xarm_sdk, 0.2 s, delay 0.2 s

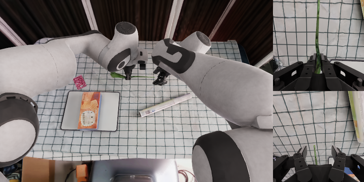R 605 -106 126, 2 41 -91, -100 3 0, 55. L 610 35 119, 0 1 -100, -100 -7 0, 9. Camera 188 -27 865, 41 2 -91, 6 -100 0
right.set_servo_cartesian([605.0, -106.1, 126.3, -179.8, 24.1, -91.7])
right.set_gripper_position(549)
left.set_servo_cartesian([609.9, 35.4, 119.4, 179.9, 0.7, -86.3])
left.set_gripper_position(86)

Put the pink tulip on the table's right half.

right.set_servo_cartesian([614.3, -94.8, 112.0, -179.9, 25.1, -92.7])
right.set_gripper_position(548)
left.set_servo_cartesian([613.1, 34.5, 117.3, 179.9, 0.5, -86.1])
left.set_gripper_position(3)
